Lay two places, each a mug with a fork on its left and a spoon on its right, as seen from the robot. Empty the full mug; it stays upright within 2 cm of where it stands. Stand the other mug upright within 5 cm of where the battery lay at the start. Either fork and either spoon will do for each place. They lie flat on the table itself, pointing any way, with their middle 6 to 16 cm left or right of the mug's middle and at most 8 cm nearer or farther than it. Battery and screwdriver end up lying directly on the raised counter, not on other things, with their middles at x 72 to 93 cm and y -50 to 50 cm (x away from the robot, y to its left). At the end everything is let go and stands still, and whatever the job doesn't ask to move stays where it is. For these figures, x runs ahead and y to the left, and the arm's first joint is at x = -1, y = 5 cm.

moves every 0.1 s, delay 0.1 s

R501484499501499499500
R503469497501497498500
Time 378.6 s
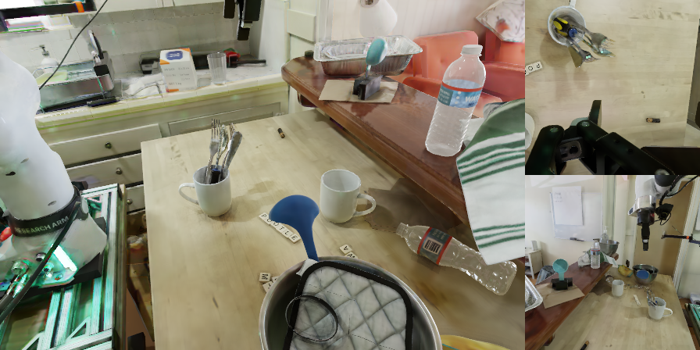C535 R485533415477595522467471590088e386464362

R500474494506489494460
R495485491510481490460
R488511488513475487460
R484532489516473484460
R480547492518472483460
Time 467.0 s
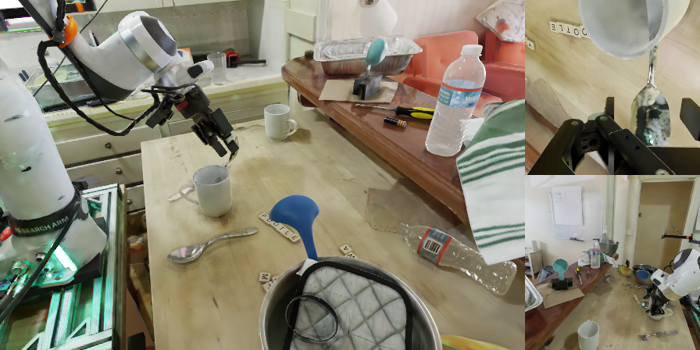C535 R477601413553582476447554566066e391464365

R510505505
R509504505
R509504505
R508505504
R506505502
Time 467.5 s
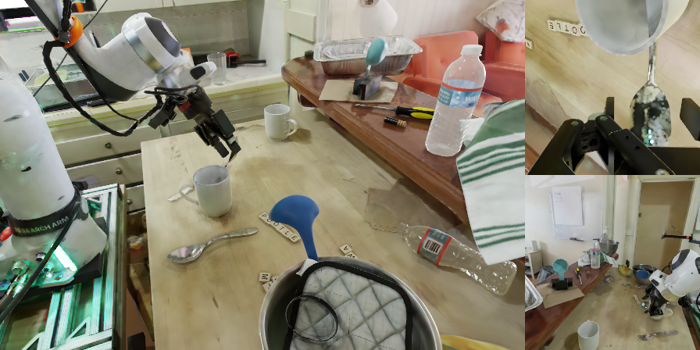C535 R479601414552582476447553566066e393464367

R503504501
hold
hold
R499498500
R499497499
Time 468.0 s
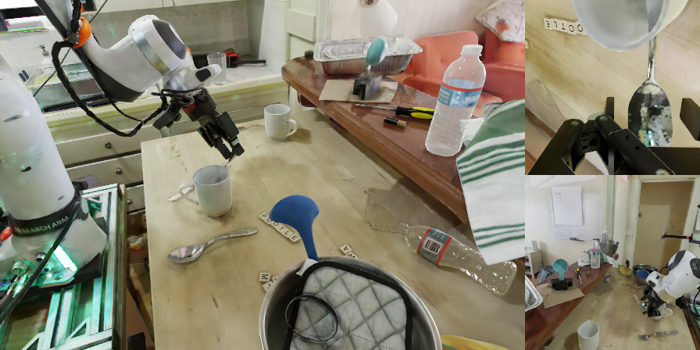C535 R480603414551582476447553566066e396464369

R499497499
R499497499
R499497499
R499497499
R499497499
R499497499
R498498499
R498499498
R497500498
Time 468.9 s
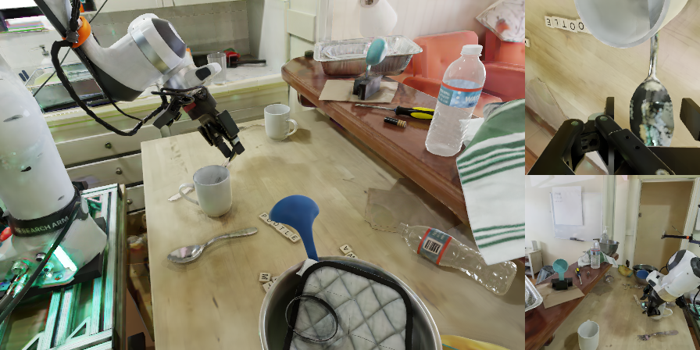C535 R480602415552582476447553566066e395464368

R498501498
R498501499
hold
hold
hold
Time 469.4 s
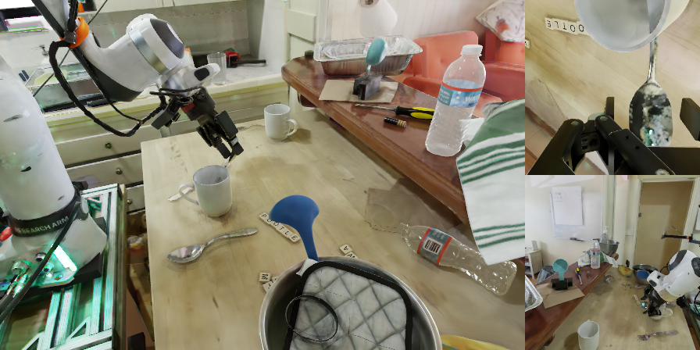C535 R479602414552582476446553566066e395464368

hold
R500502501
R500503501
R500503501
R500503501
R500503501500500500460
R500503501500500500460
R501503501500500500460
R501503502500500500460
R501503502500500500460
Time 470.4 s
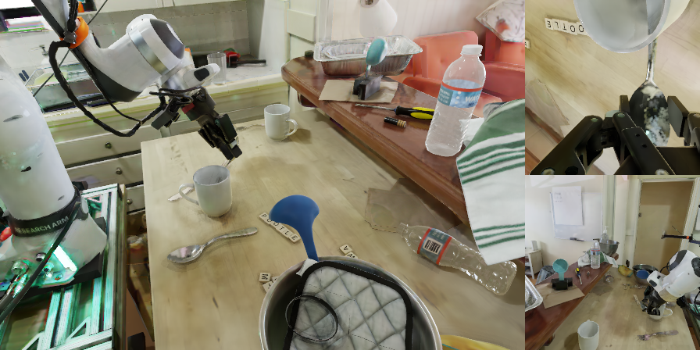C535 R479602414552582476446553566040e395464368

R501503502500500500460
R501503502501500500460
R501502501501500500460
R501502501
R501502501
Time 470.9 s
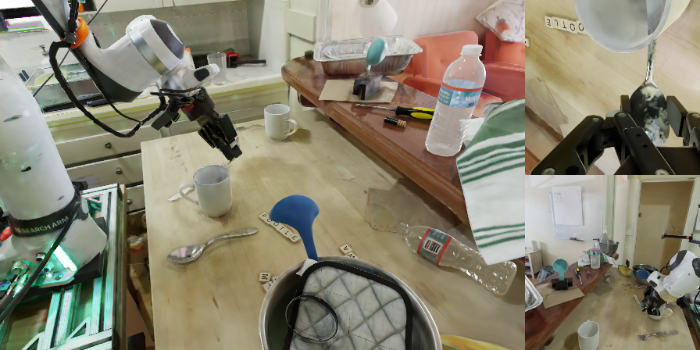C535 R479603414552582476446553565040e395464368

R501502501
hold
R500498501
R499494501
R499490501
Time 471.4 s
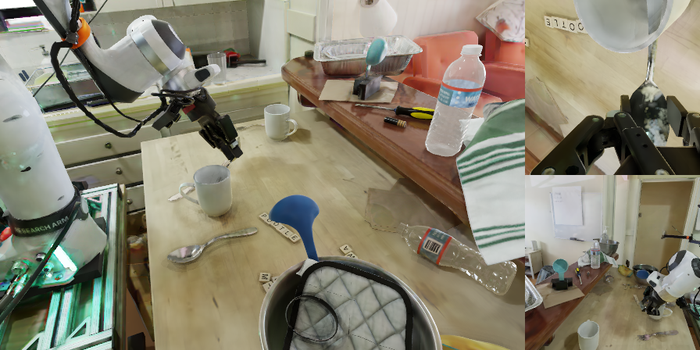C535 R480603414552582476446553565040e395464369

R499487501
R499483501
R499480500
R498477500
R498475499
R498473499
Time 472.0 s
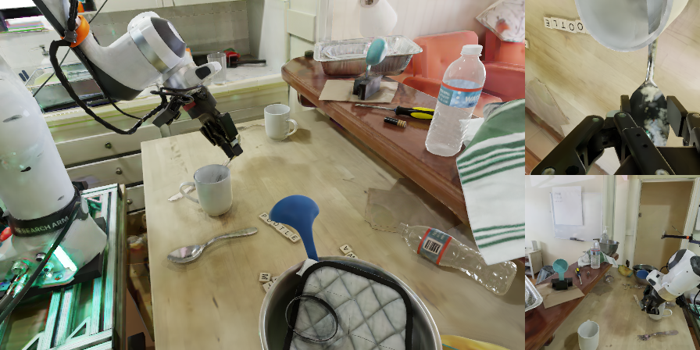C535 R480601415551583477447551567040e394464367

R497473497
R497473496
R496474495497499500490
R495467494497499500490
R494459493496499500490
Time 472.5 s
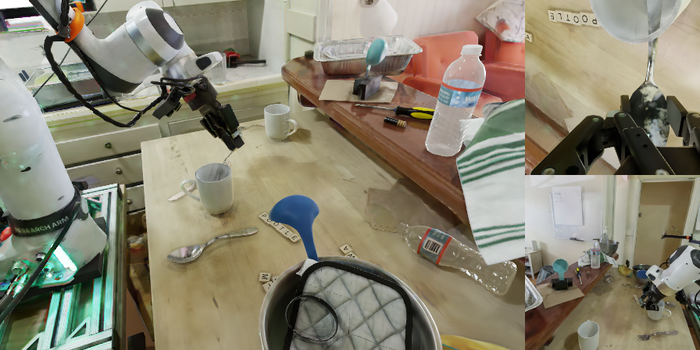C535 R481596416551583478447550568040e389464363

R494447494497498500490
R493438494497498500490
R492439493497498500490
R490444492497498500490
R489461492498498501490
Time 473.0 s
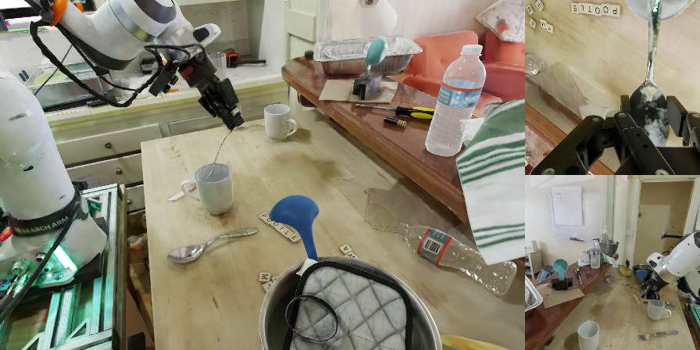C535 R482579416553582477448552568040e381465355

R488476492498498502490
R488488492497499503490
R488494493497499504490
R488495493497499504490
R488495494497498504490
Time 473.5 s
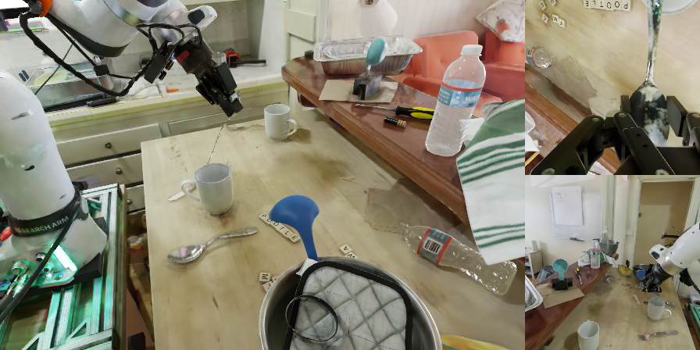C535 R482575416553582477448552568040e377467350

R490494495497498502490
R493494496
R496497497
R498500497
R499501498
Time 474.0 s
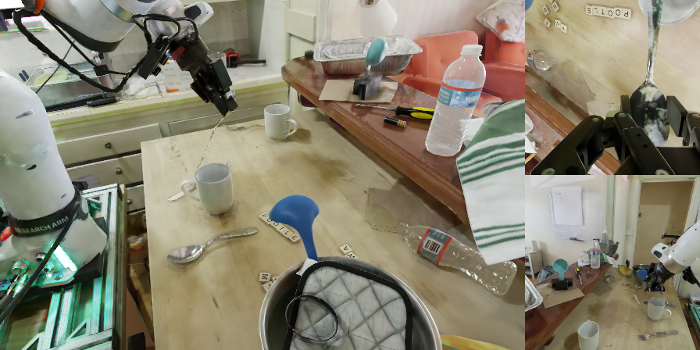C535 R479573414552582476446553566040e376468348

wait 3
R502500501
R502500501
R502500501
R502500501
R502500501
R502500501
R503491505497493502490
R504482508494486504490
R509496520490477506490
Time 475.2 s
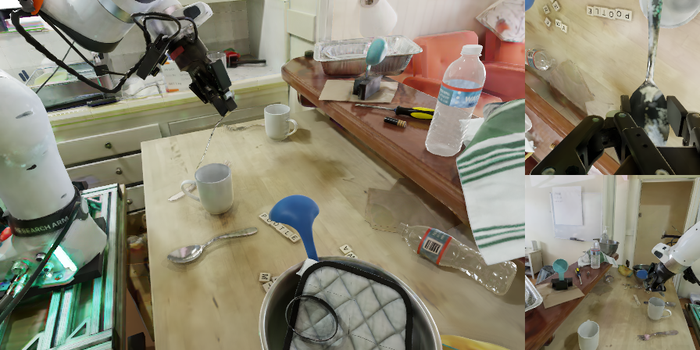C535 R479572415552582477442554561040e377468348

R511512530487471508490
R512525533485467509490
R514532535484464509490
R516533533484463509490
R517532532484463509490
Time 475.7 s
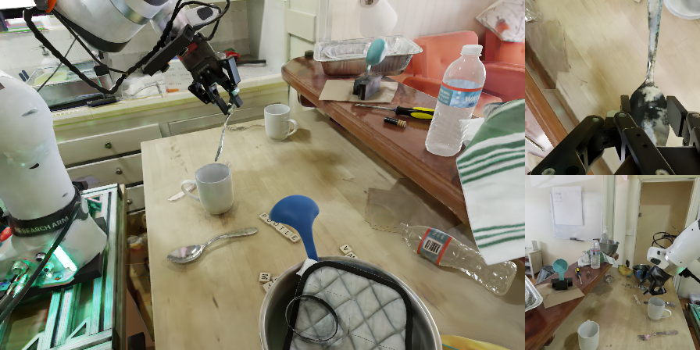C535 R481577423551584482419553523040e384466353

R517531532484462509490
R517530532484462508490
R516530532484462508490
R516530532484462508490
R516531533484462508490
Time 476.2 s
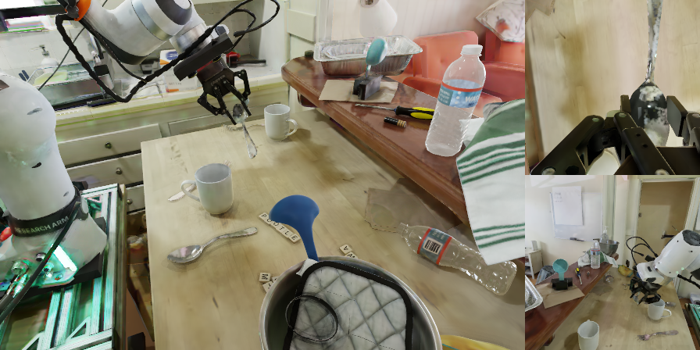C535 R485587432547588487414542473040e395464364

R515531533485462508490
R514532533485463509490
R513532533485463509490
R513532533485463510490
R513532533485463510490
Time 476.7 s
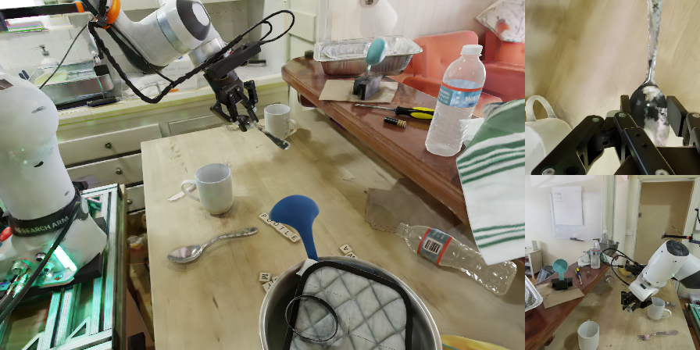C535 R489597441542590489434522428040e405466377

R513533532485463510490
R513534531486464509490
R511543528487466508490
R508553525488469508490
R505553519491477506490
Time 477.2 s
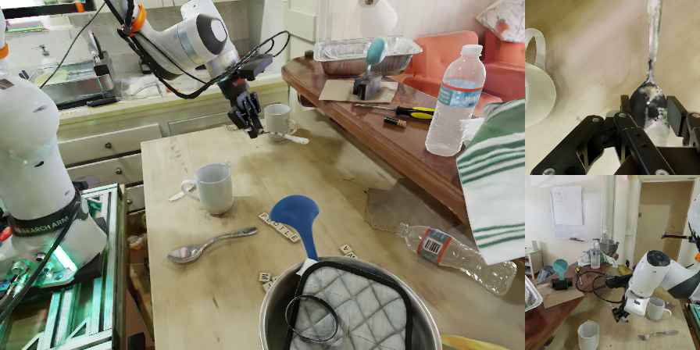C535 R492608449536592488471499404040e413470390

R504550514495483505490
R504540510498490503490
R504531508500494502490
R504519507501497500490
R504511506502497500490
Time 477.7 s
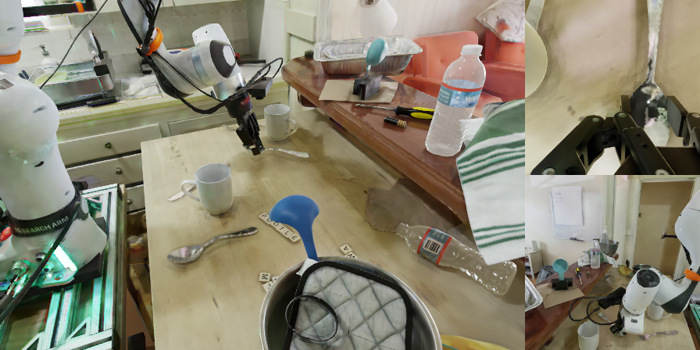C535 R492622451533593486483491402040e420476400

R504506506502498499490
R503504505503498499490
R503504504503498499524
R502504504502498500524
R501504502502499500524
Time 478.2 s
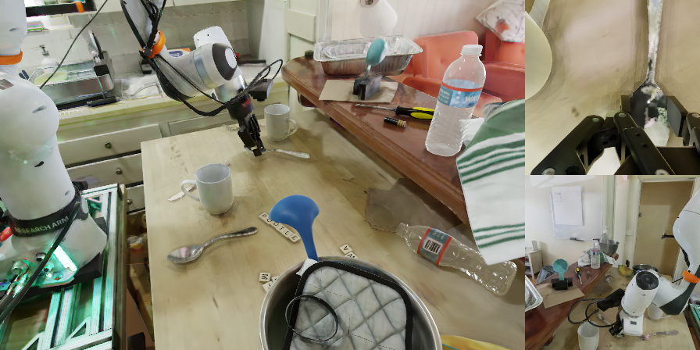C535 R493623452534593488485492401046e421477401

R500504501501500500516
R499503502501500500507
R498502501
R498501501
R499500501
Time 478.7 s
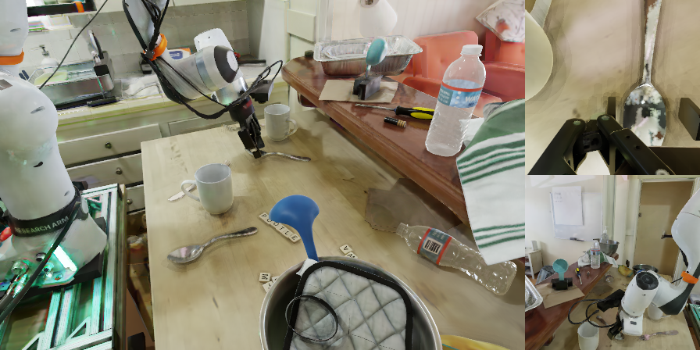C535 R493624452534593489486493401063e421478401

hold
hold
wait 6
R498481500
R495462501
R492436501500500501500
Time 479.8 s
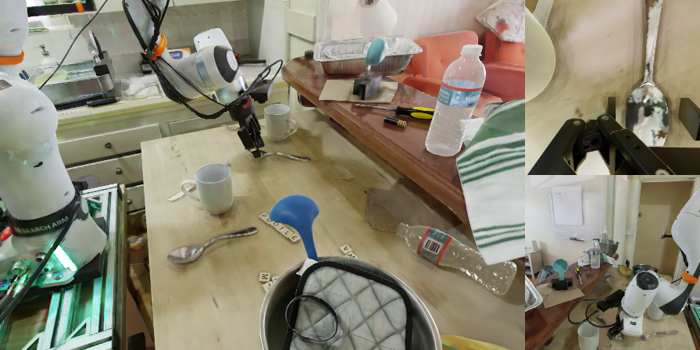C535 R493622454534593490485495401063e419476398

R489415498499500503500
R487402494500500508525
R486397491502499512525
R486401490503499515522
R486406490503498517512
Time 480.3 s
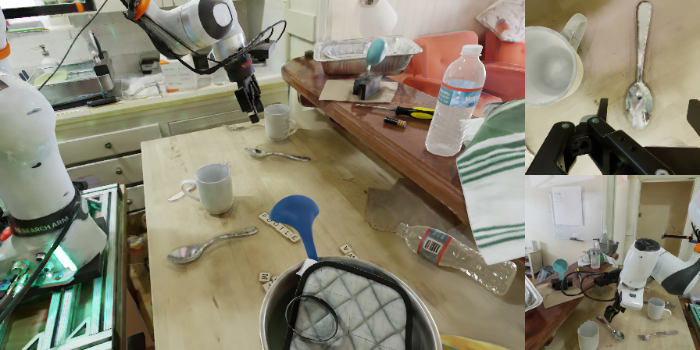C535 R494590455529595492483497402086e409468385

R485426492503497515500
R485443496503497514500
R486469498502497511500
R487488499500497508500
R488499500500497507500
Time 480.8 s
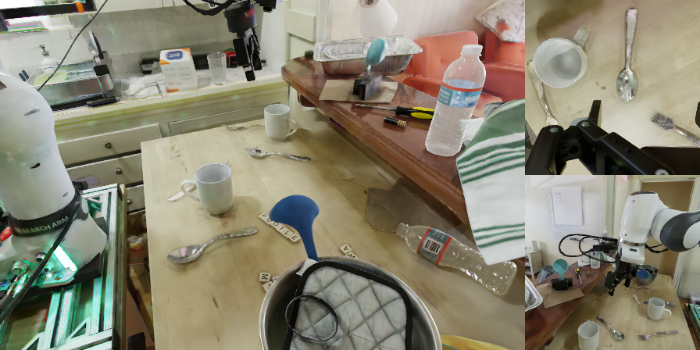C535 R493567453519598495482498402088e402465375

R488503500500497506500
R488503500500497506500
R488503500500497506500
R490502500500497505500
R494500501500498503500
